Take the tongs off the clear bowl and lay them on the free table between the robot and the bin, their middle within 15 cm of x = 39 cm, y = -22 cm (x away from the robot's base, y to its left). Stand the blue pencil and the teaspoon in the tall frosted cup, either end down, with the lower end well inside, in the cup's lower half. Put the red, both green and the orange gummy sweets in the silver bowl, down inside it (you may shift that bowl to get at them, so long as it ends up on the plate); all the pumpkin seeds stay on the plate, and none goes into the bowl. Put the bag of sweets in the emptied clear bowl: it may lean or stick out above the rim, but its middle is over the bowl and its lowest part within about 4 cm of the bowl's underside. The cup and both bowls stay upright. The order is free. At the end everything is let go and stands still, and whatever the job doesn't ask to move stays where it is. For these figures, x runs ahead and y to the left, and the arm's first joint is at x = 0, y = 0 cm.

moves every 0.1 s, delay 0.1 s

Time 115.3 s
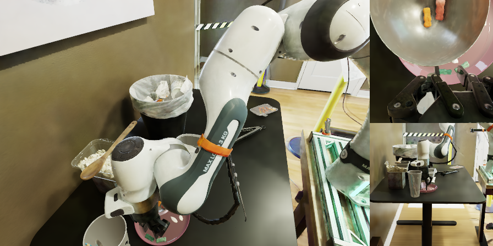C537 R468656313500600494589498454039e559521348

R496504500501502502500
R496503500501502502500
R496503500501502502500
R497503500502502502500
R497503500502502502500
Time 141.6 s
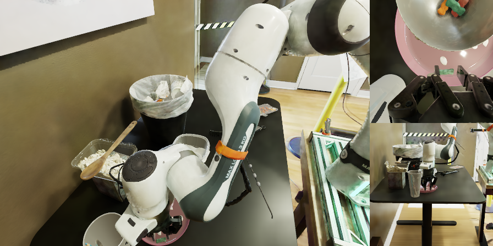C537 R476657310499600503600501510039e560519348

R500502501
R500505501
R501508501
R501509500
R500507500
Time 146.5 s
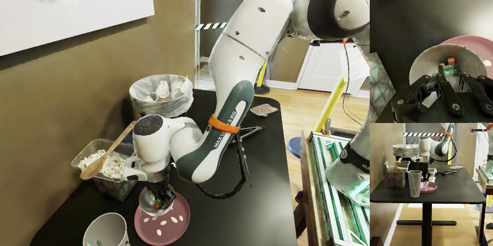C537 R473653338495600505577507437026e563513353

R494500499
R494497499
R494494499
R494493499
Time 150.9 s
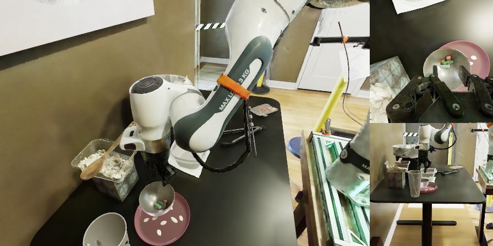C537 R478629347496600504570506429045e576498356

R538498532498514500500
R533500531498515501500
R529499530498515502500
R528498532499515503500
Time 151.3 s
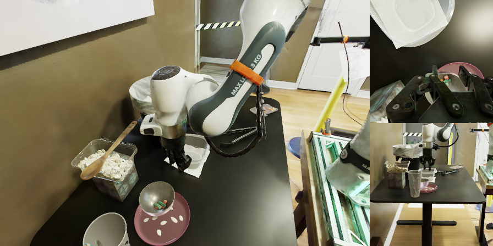C537 R489629356500600503562503422046e582492358

R527497533499515503500
R526496532499515503500
R526496533499515503500
R526496534500515503500
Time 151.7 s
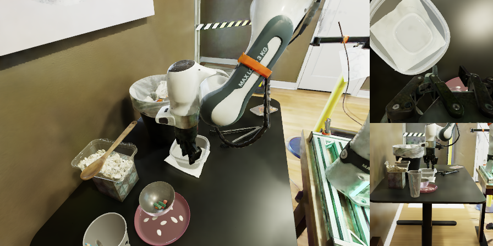C537 R501630367502600502550501413046e588488360

R525497533500515503500
R525497534500515503500
R525497534500515503500
R524497534500515504500
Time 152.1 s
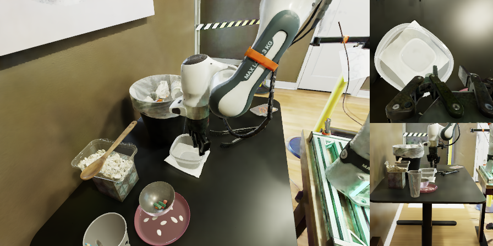C537 R509630376503600501539500408046e593486362

R524498534500515504500
R524498535500515504500
R523498534500514503500
R523498536501514503500
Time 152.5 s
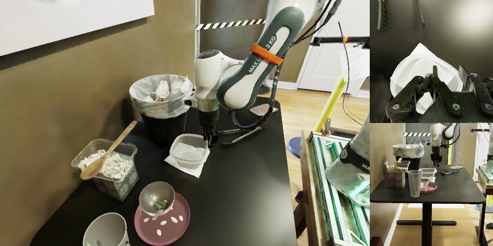C537 R519630386503600499526499403046e597484363

R523498536501514504500
R522498536501514504500
R523499536502515504500
R523499537502515504500
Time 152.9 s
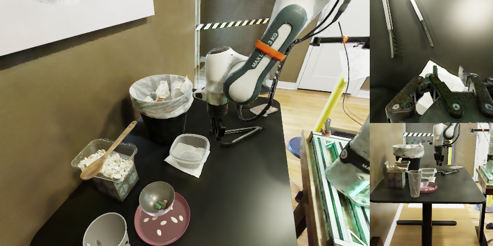C537 R530631398504600499511498401046e602482365

R522499537502515504500
R523499537502515504500
R523500538502515503500
R522500538502515503500
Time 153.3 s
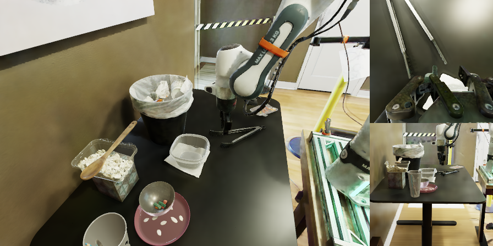C537 R539632407503600498499498400046e604482367

R522500539502515503500
R522501539502515504500
R521501539503514503500
R522501540503514503500
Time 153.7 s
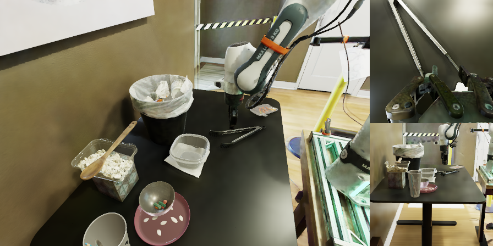C537 R549633417503600498484498401046e607481369

R523502541503514503500
R522502540503515503500
R523504541503515503500
R523505543503515503500
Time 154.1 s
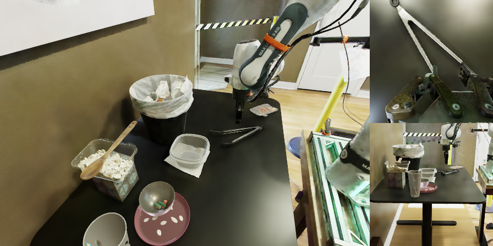C537 R560633428502600498469499405046e609482372

R522506543502514502500
R522508544502514502500
R522509546502514502500
R520509548503513502500
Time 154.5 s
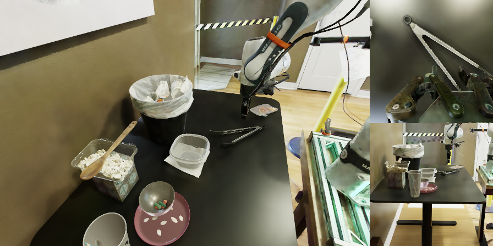C537 R570634436502600498455498411046e612482375

R521510550503513501500
R522510552503513501500
R521511551503513501500
R523511552502513501500
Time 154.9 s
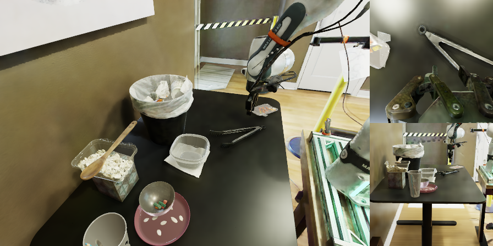C537 R579635446501600498443499418046e613483379

R524511552502513501500
R524511551502513500500
R525511551502513500500
R526511551501513500500
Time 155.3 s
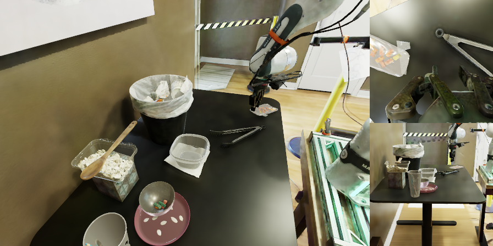C537 R587636456500600499434499425046e614486383

R525511550501513500500
R526511550500514499500
R527511551500514499500
R527511550500514499500
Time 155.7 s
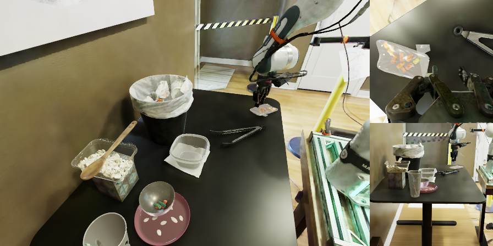C537 R597637468500600499423499436046e615489389

R525511548500513499500
R523510544500512499500
R519510540500511499500
R515509535500510499500
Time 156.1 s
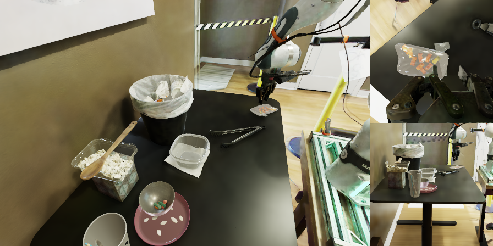C537 R605638477500600499417499445046e616492394

R511509531501508499500
R506508525501506499500
R505508523500505499500
R505507522500505499500
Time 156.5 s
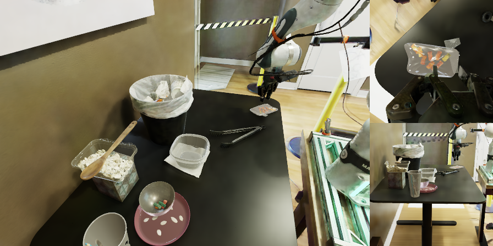C537 R608639481500600499414499449046e617494397

R506506522500505499500
R507506522500505499500
R508507522500505499500
R508507522501504499500
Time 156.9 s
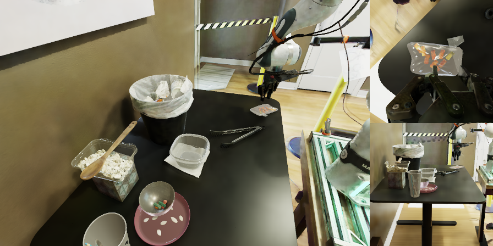C537 R610639484500600499412499452046e617495398

R506507520501504499500
R503507517501503499500
R501506516
R500506515
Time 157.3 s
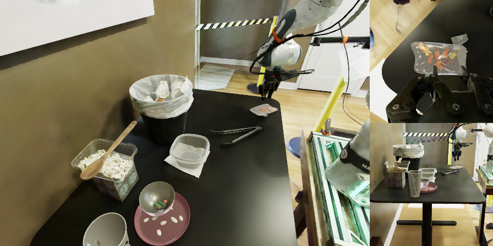C537 R611640485499600499411499454046e617496399

R500505515
R500506514
R500505512
R500505509
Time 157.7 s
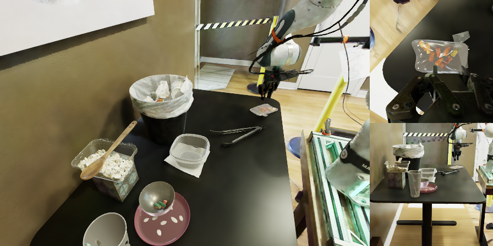C537 R611640487500600500411500455046e617497400

R500503505
hold
hold
R499497498
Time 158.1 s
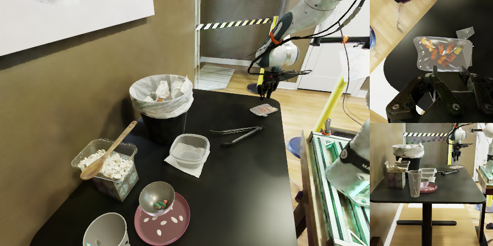C537 R611642489500600500411500455046e617499402

R499497497
R500498497
R500498497
R501498498
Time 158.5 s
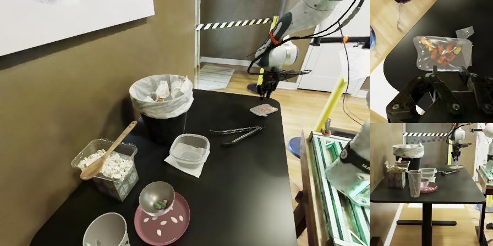C537 R611642489501600500411500455046e616499402

R501498497
R500498497
R500498497
R500498497
R501509495499501500500
R502519493499502500500
R503528492500503500500
R503535495501503500500
R502536500
R500535503
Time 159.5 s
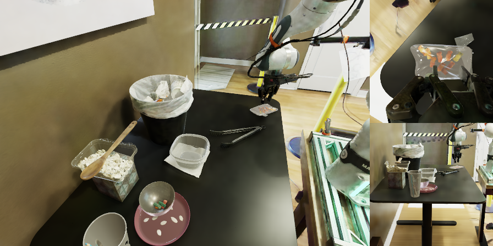C537 R612647485501600498409499458046e616500403

R499530506
R498525508
R498520510
R498517511503500501500
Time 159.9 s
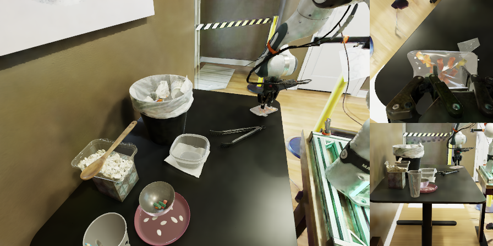C537 R613654483501600497409500458046e615504406

R498516511503500501500
R498515512503501501500
R501514509503505502500
R503513506503509501500
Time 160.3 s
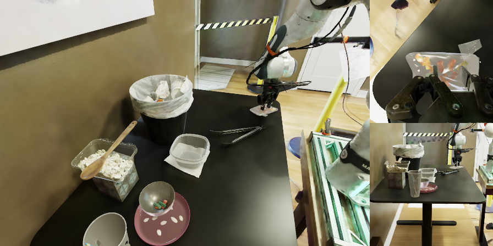C537 R613655483501600497409500459046e614505406

R507512501503515501500
R510512496503520501500
R515511490503523500500
R520510485503525500500
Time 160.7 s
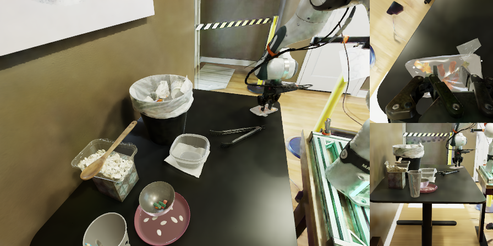C537 R614657482500600497404499473046e614505406

R520508483502525499500
R519507481502526499500
R517506480501526499500
R516506480501526498500
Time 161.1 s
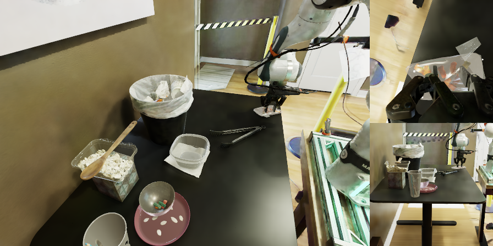C537 R618658478499600498400499500046e615504406

R516505480501526498500
R515505480502524498500
R512505484502518498500
R512505485501515498500
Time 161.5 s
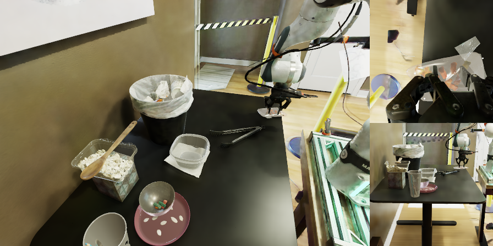C537 R622658474498600498403499525046e614503404

R511505487501513498500
R511505488501512498500
R510505489501512498500
R510505489502512498500
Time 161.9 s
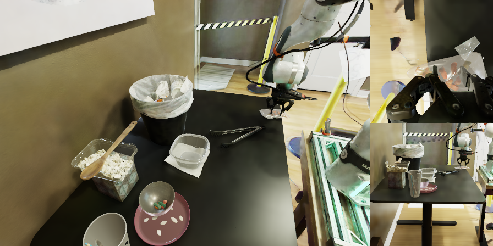C537 R624658471498600498408499539046e614502403

R511505489502511498500
R509505490501508498500
R508505492501505498500
R506505494501503498500
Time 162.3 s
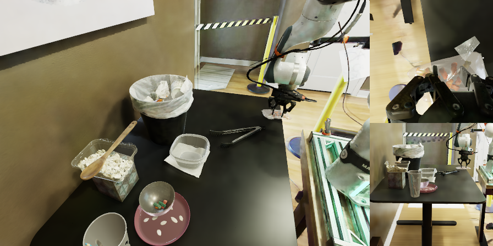C537 R625658469498600499412499548046e615501403

R505505496
R505505497
R505505497
R504505497
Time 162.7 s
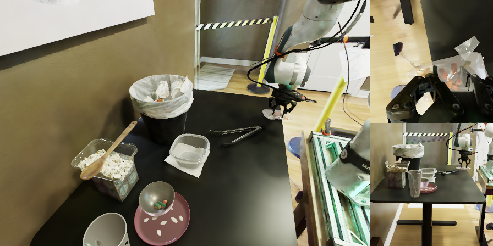C537 R626658468498600499413499550046e615501403

R504504497
R502504498
R502504498
R501503499
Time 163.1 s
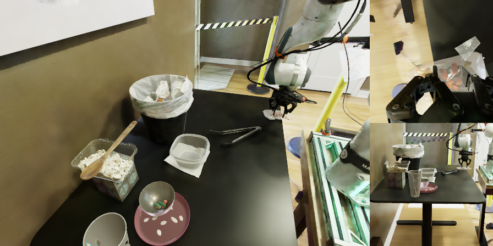C537 R627658468500600500413500550046e614501403

R501503499
R500503500
R500503500
R500503500
R500503500
R500503500
R500502500
hold
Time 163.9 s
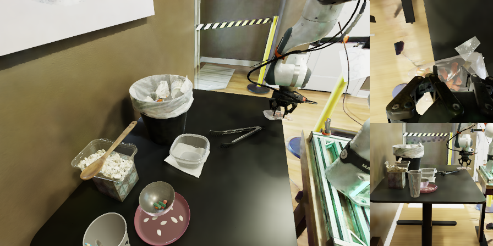C537 R627659467500600500413500550046e614501403

hold
R499500502
R499500502
R500489502
R502478502
R505474503502498505505
R508470502504496511505
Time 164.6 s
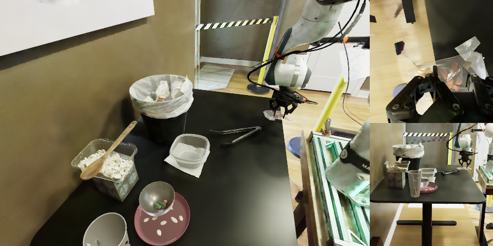C537 R627659467500600500413500550046e615501403

R511469501507493518500
R513469502509492523500
R517469504511492525500
R517469505512491525500
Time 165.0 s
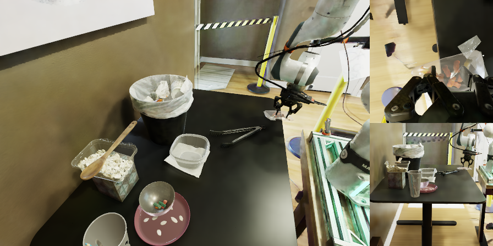C537 R632657467482598504413482545051e628498403

R514472506512491525500
R511473508512490524500
R509476511513490524500
R509479514513490524500
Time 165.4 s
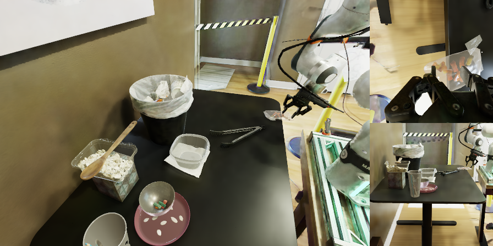C537 R637655465462592509416461538051e644498402

R511485515513491524500
R512491516513492523500
R509493516511494517500
R508495516510495515500
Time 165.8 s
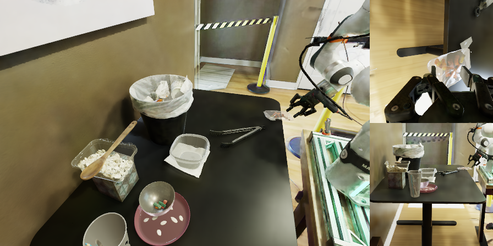C537 R641653464441580513425440528051e655500401

R505494516509495513500
R504493516509495513500
R506492516508496511500
R508493515508496511500
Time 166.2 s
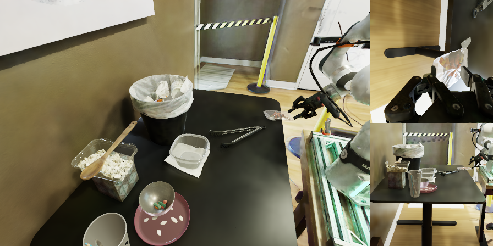C537 R642655465431571514432430522051e662506403

R509493514508496511500
R508492512507496508500
R507491511506497505500
R505488510505497503500
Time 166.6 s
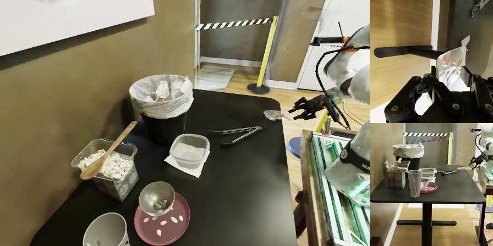C537 R644657466425564516439423517051e667511404

R504486510504497502500
R503485509504497502500
R504485509503497501500
R505487506503498501500
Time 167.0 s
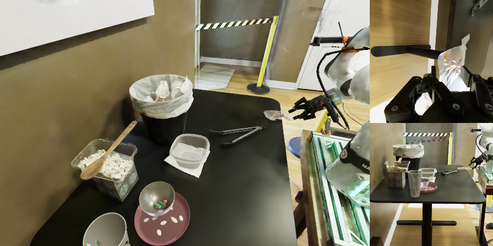C537 R643657467423562517440422516051e668512405

R504490502
R502493498
R501495497
R499497497
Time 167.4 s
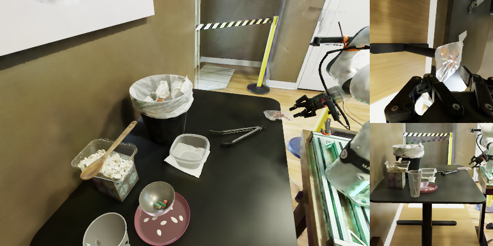C537 R645654469423561517440421513051e669512404

R498498497
R498499497
R498499497
R499500497
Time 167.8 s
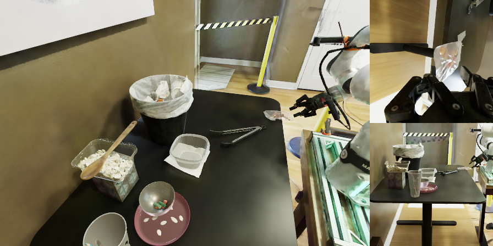C537 R645654469423561517440421513051e669511404

R500500498
hold
hold
hold
